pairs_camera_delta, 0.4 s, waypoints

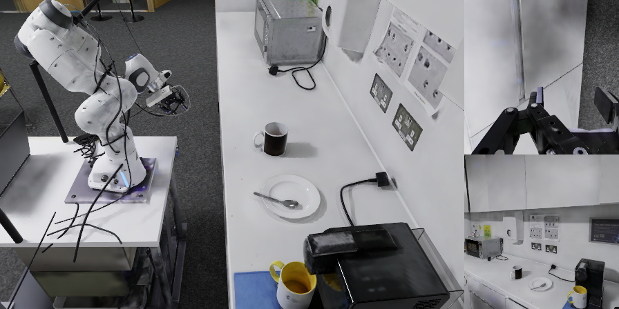R -252 -212 1612, 54 62 57, -84 43 33, 60. Camera 819, 0 -75 -66

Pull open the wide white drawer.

position x=+129 y=-18 z=-5 rotation rx=+1.2 ry=+10.1 rz=-12.6 grip=+1
